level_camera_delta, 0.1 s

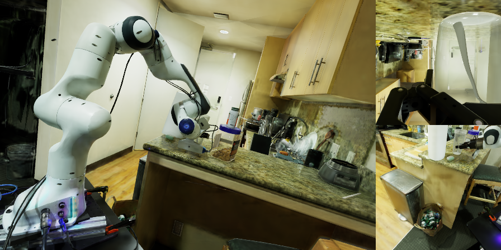R 118 272 1157, 25 28 93, -97 -1 26, 88. Camera 341, 4 19 98, 98 -22 0

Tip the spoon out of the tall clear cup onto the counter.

R500500500500500500460
